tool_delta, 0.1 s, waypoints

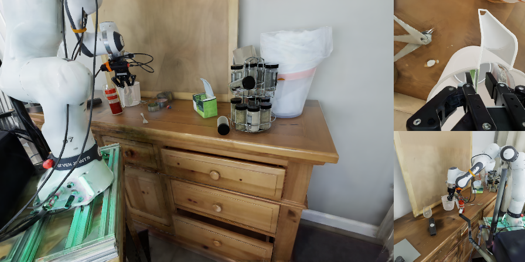R -420 268 1082, 0 99 11, -100 0 2, 26. Camera 352, -4 46 89, 100 8 0

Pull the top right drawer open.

R501500498500500500499
